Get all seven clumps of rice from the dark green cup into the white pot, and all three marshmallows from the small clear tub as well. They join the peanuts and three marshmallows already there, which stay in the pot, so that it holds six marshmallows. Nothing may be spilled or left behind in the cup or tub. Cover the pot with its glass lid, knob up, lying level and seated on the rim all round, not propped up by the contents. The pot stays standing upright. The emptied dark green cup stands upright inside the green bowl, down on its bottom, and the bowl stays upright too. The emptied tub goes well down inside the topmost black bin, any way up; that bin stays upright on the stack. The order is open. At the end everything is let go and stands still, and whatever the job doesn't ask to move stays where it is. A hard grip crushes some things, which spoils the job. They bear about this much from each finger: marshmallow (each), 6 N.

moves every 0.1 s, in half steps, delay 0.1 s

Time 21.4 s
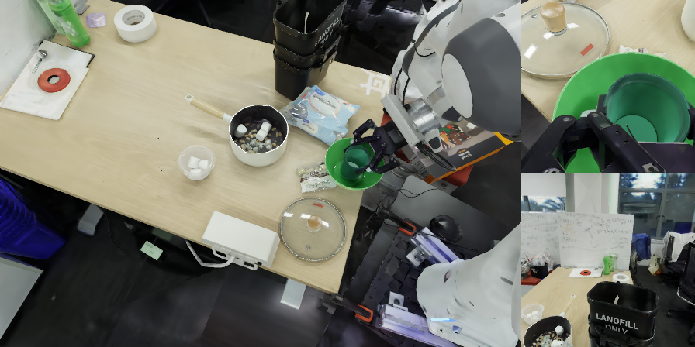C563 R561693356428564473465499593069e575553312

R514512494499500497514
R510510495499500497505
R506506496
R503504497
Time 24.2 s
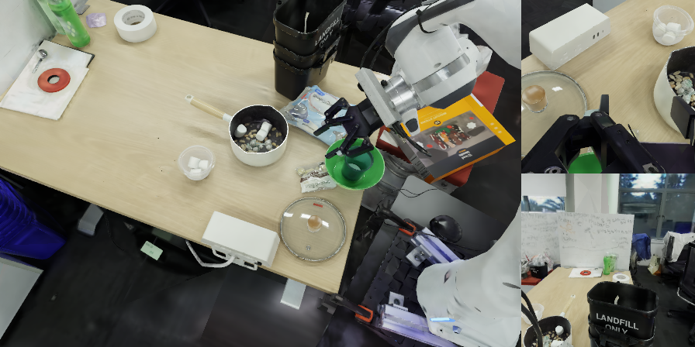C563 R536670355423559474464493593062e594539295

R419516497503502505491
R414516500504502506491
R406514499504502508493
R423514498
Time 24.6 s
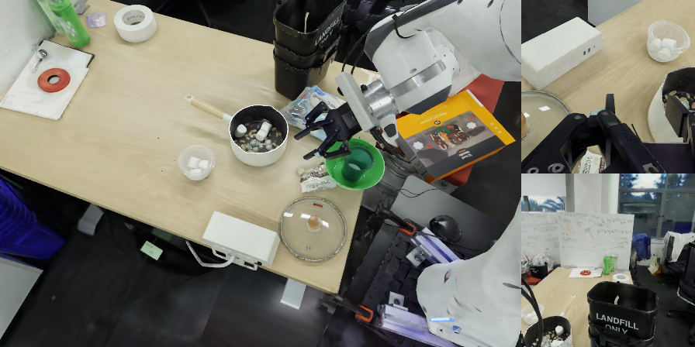C563 R524670353421556476464490593053e588540295

R418514499503500505491
R414514500503502505491
R403512500504502508491
R419512497502502507500
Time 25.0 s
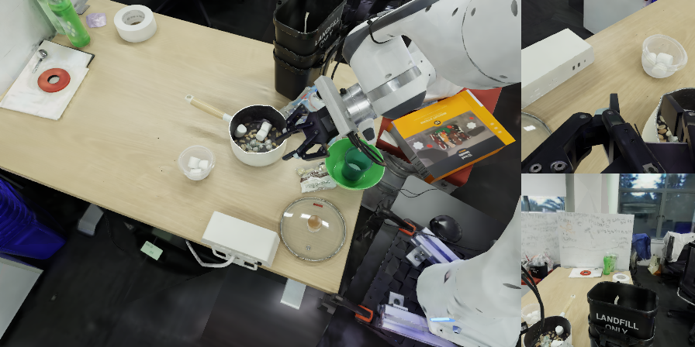C563 R512671353419554476464487593045e582542295

R418518499503500505492
R414522500503502505492
R403524500504502508491
R423522498503500505500
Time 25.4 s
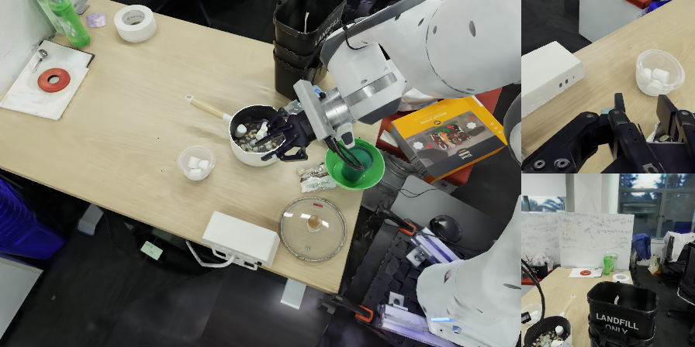C563 R500672352417551477465485592036e575545295

R423534498
R422544500501502503500
R415548502
R430546501
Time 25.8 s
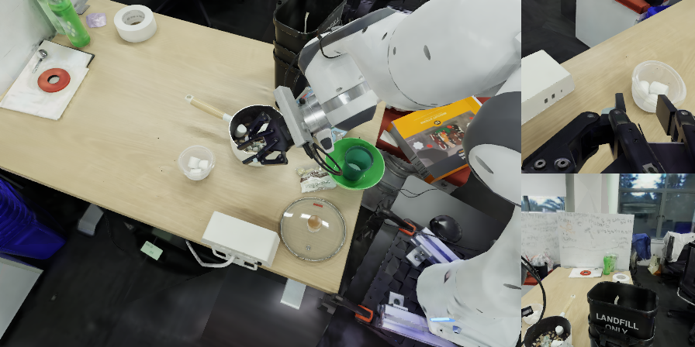C563 R489675351416550477465483592036e568549295

R439546501
R446542504
R450536505
R455532504
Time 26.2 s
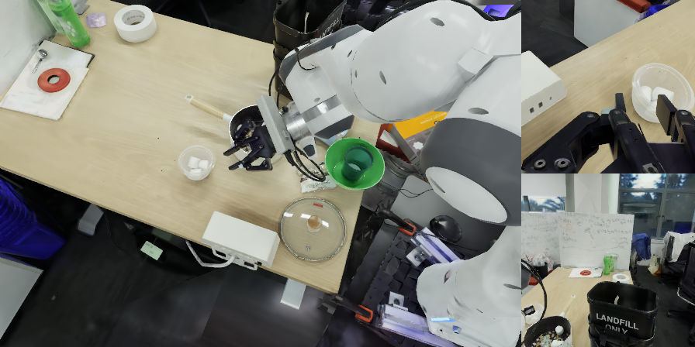C563 R481681350417550477465483592036e561554295

R461528504
R467524506
R471522505
R473518506
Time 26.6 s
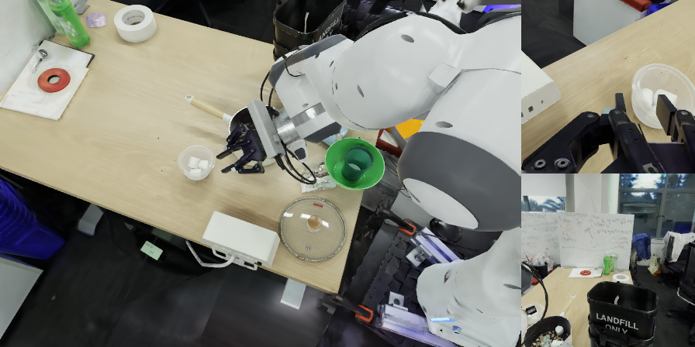C563 R477684350417551477464483592036e557558295

R473518504
R473516504
R478514503
R482512505
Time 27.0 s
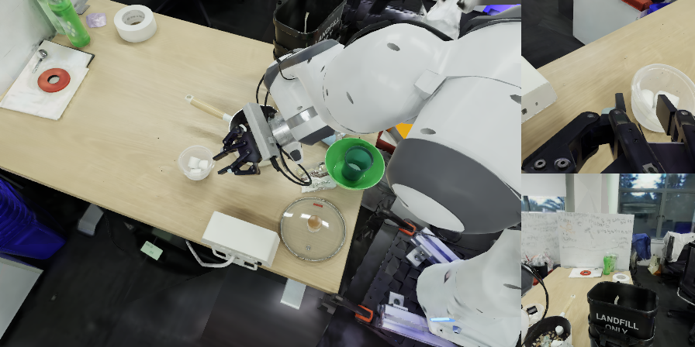C563 R475686350417550477464483592036e555559296

R486508506
R488506505
R490504505
R490504505
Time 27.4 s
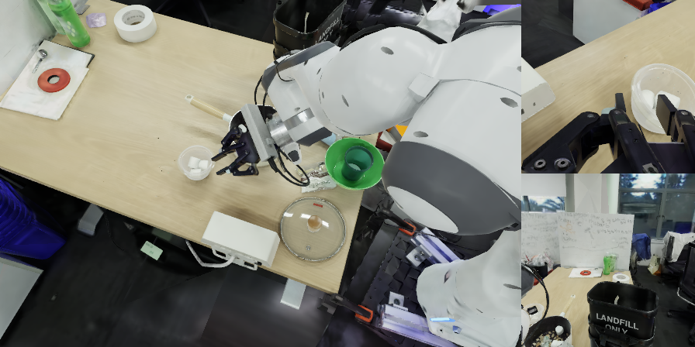C563 R474687350417550477464482592036e554560296

R492504504
R494504500
R496502499
hold
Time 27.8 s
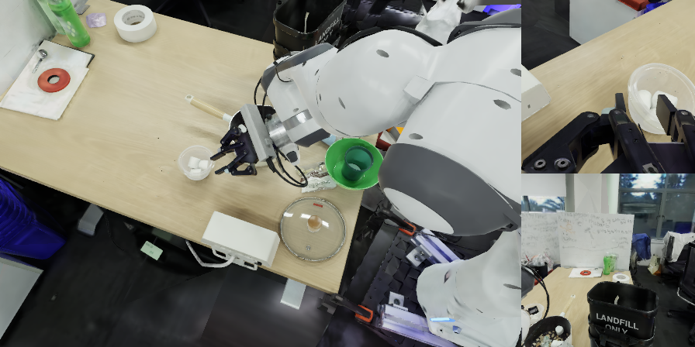C563 R473688351416550478466482592036e554561296

hold
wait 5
R483506494
R466516489
R450526484
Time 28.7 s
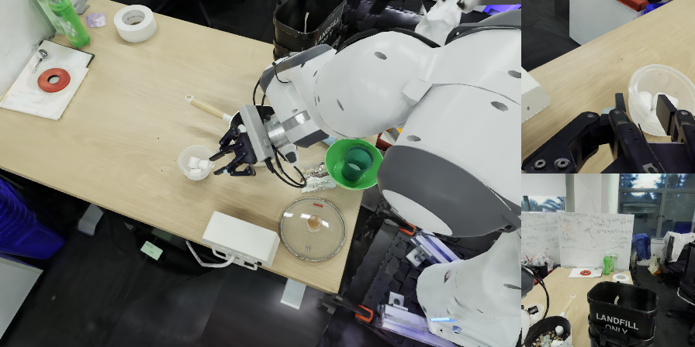C563 R472688350416549478466482592036e553562295

R441536481
R444540484
R449542490
R461536498
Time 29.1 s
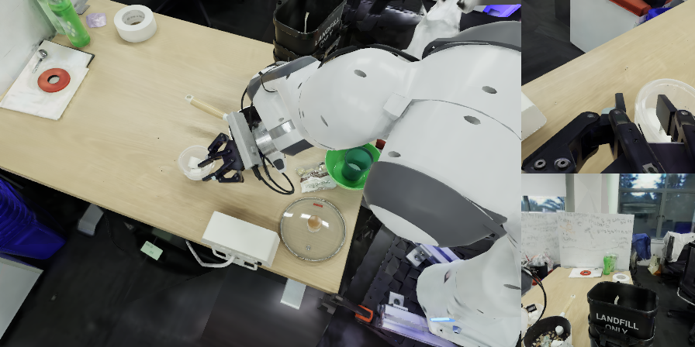C563 R464691346415548477465483592036e550565294

R470528503
R479522506
R485516508
R491512508
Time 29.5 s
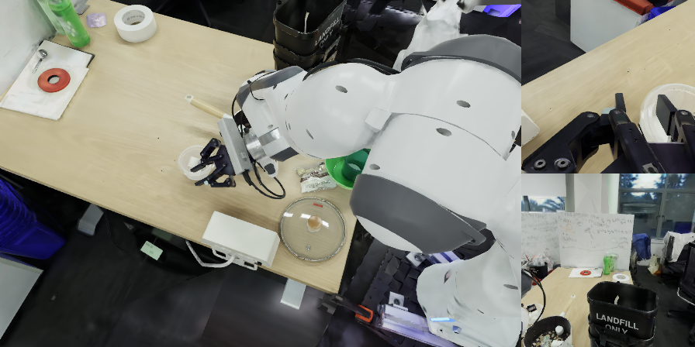C563 R459694345416549477465483592036e547568294

R496510507
R498508508
R498506506
R498506506501502498464
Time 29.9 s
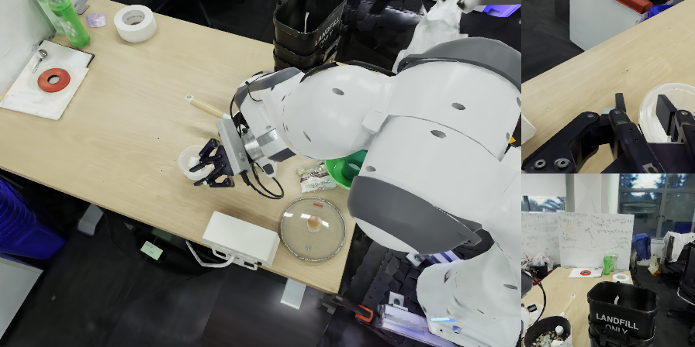C563 R459695346416549477465483592036e546569294

R499504504500500500464
R499502504500500500467
R501500504500500500476
R501500503499500502485
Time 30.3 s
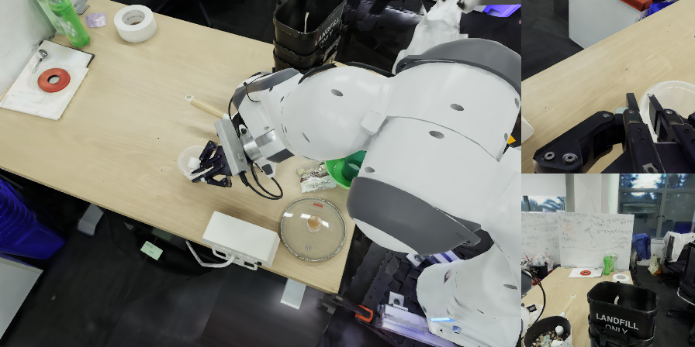C563 R458695346416550478465483592011e546569294

R502498501499500502493
R502498501499500502493
R503498499500498500493
hold
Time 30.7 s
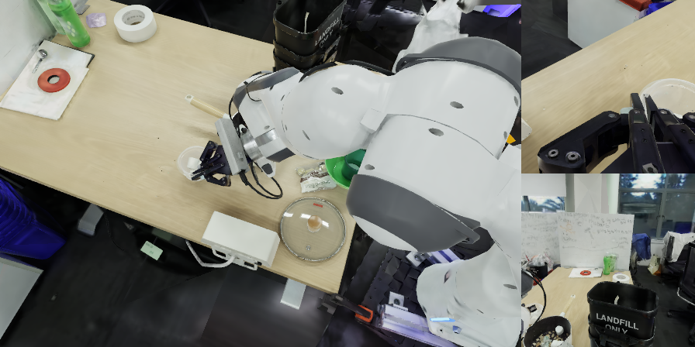C563 R458695346416550478466483592007e546569295

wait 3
R503452497
R503408497
R522376509503498497493
R546358521505498491493
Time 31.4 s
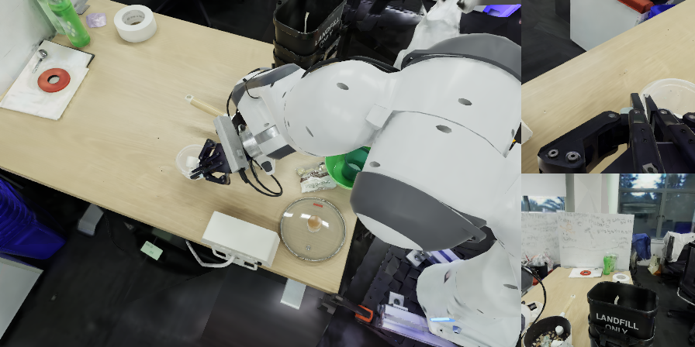C563 R458691347417550477464483592007e549567295

R577366529507498485493
R596382529508498482493
R603414525509496478493
R603440520510494476493
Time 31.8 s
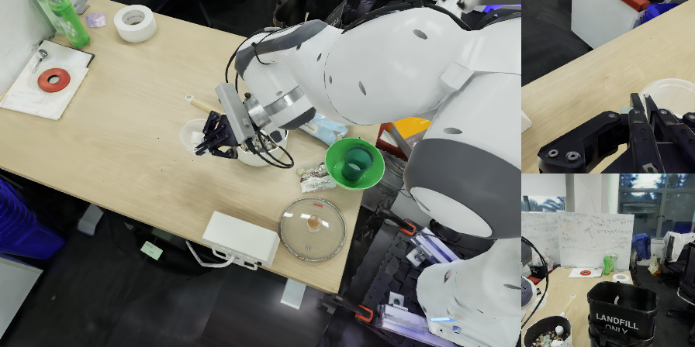C563 R465673355421557477460480590007e559556294

R596460516508494475493
R593476517508494475493
R593486519510494474493
R590490521510494474493
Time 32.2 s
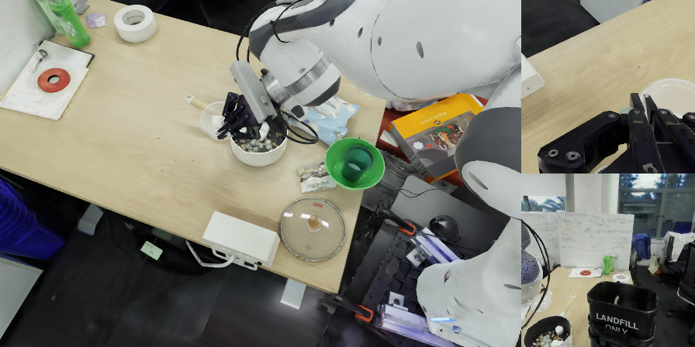C563 R479668361429567478454480586007e567549294

R591496523511492472493
R591500523512492470493
R589502524514492471493
R589504524514492471493
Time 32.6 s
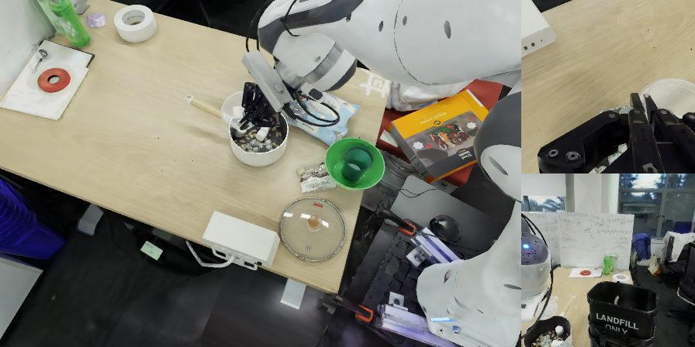C563 R492668368442579480446481582007e571547294

R589506524514492469493
R583506523514492471493
R574506518514492471493
R563506512515494473493
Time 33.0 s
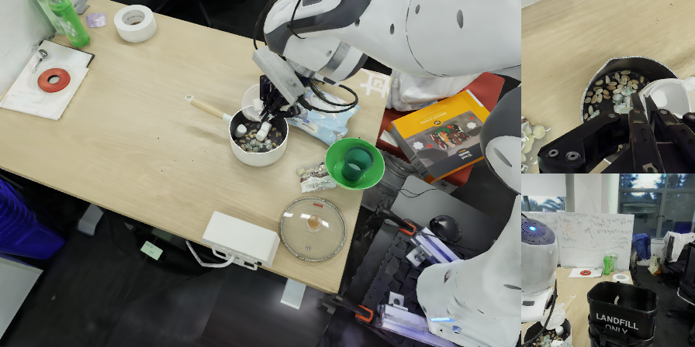C563 R505670375456588484439483578007e572547294

R553506506514496475493
R540504498511498480493
R533504494510498482493
R532504493510498482493
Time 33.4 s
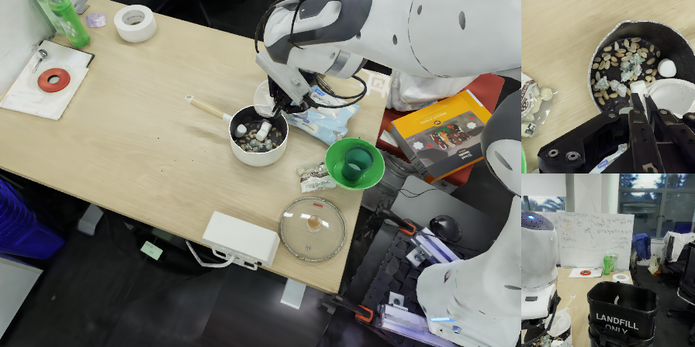C563 R512671379468594490435485574007e572546293

R529504495510498482493
R527504494507500483493
R525506493507500483493
R521506492506500487493
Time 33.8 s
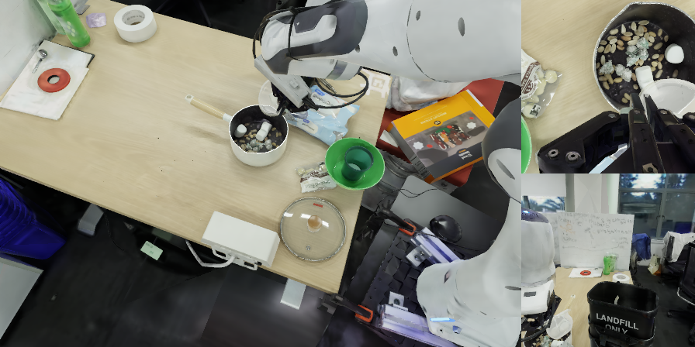C563 R516671381476597495432487572007e572546291

R514510490513500479493
R509514486521502469493
R505514485517502474493
R500512485512502483493
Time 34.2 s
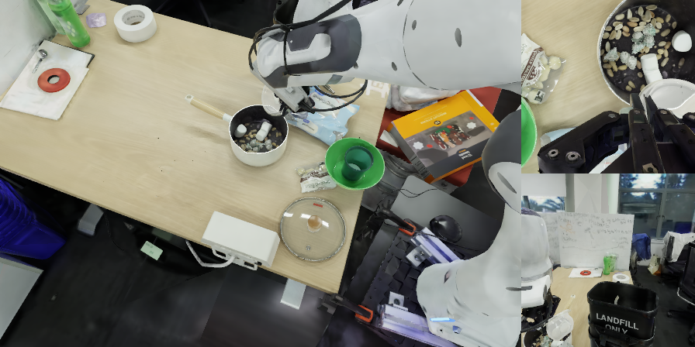C563 R517672381486599501431490571007e570546289

R509510492507502490493
R517506499504502495493
R520504498
R516502495
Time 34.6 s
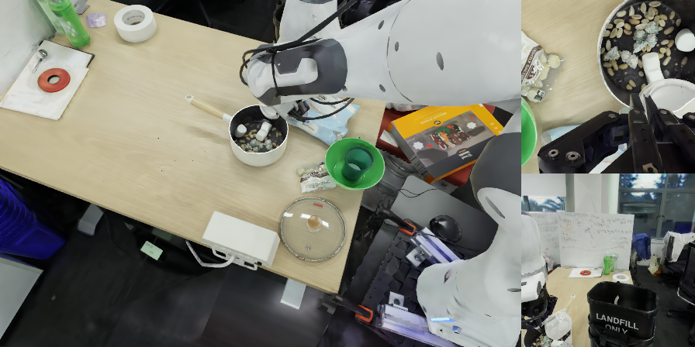C563 R516673380491599505430490571007e568547287

R511502493
R503502490
R499500491
R498498493
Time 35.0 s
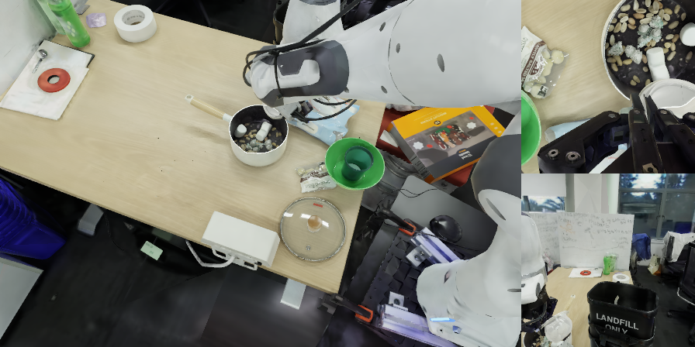C563 R518673380492600505431491571007e568547286

hold
hold
hold
hold
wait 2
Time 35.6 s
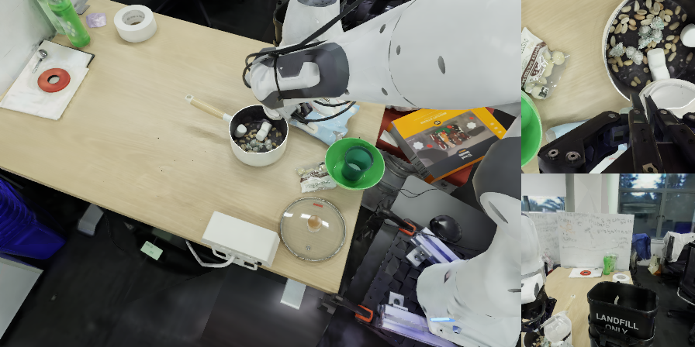C563 R517673379492600505431491571007e568547286

hold
hold
hold
hold
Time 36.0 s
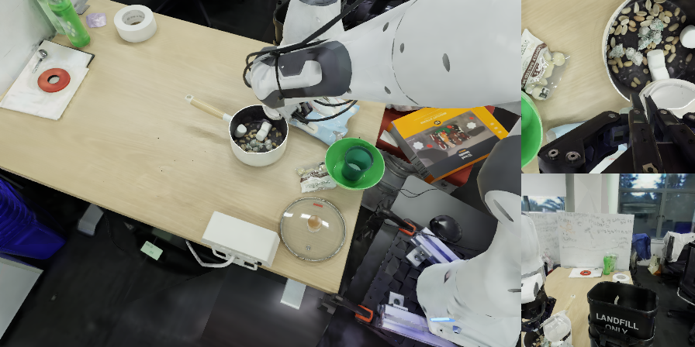C563 R517673379491599505431490571007e569547285

hold
R496508499509500486493
R494514498519500473493
R489520494527500462493
R484526497532500458493
R487530502536500453493
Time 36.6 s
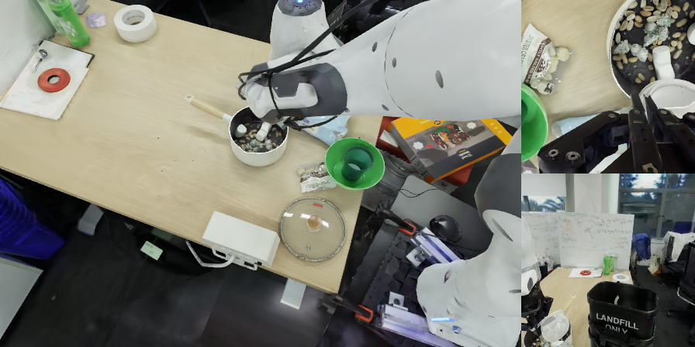C563 R517673377502599511430494571007e566548282

R490528511539500452493
R489522520539500450493
R488516524539500450493
R488510524540502448493
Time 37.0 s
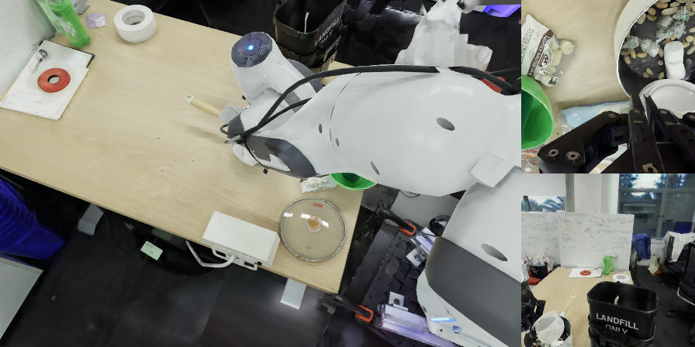C563 R515678374521594526428497570007e556555271

R489506522538502447493
R488502519537502449493
R488500519537502451493
R486496517536500453493
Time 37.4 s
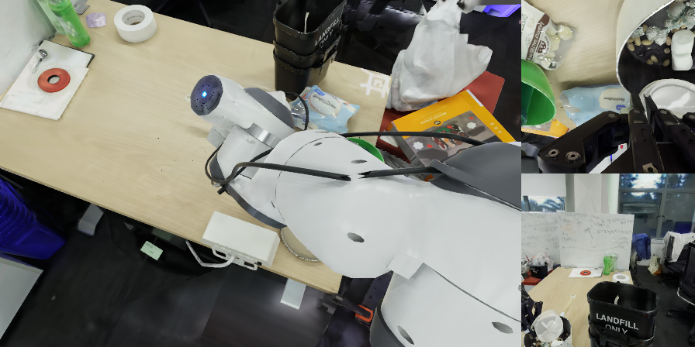C563 R514680374540583539428502570007e546568261

R487494515534500452493
R487494513534500454493
R486494510533502456493
R486494510531502457493
